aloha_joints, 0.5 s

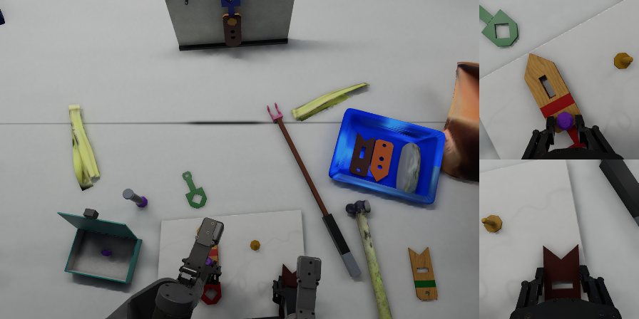R joints 82 33 -115 -112 136 -12 -69, 414 -97 41, 50 -5 -87, -11 -99 0, 47. L joints -73 38 90 -99 -131 40 60, 456 102 59, 32 -11 -94, -33 -95 0, 28. Camera 451 8 864, 30 3 -95, 2 -100 -2
[-1.270, 0.668, 1.565, -1.727, -2.282, 0.692, 1.044, 0.39, 1.433, 0.575, -2.004, -1.955, 2.365, -0.213, -1.205, 0.65]

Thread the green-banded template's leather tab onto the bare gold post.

[-1.297, 0.685, 1.550, -1.753, -2.332, 0.700, 1.073, 0.86, 1.403, 0.981, -1.896, -2.040, 2.244, -0.089, -0.468, 0.05]
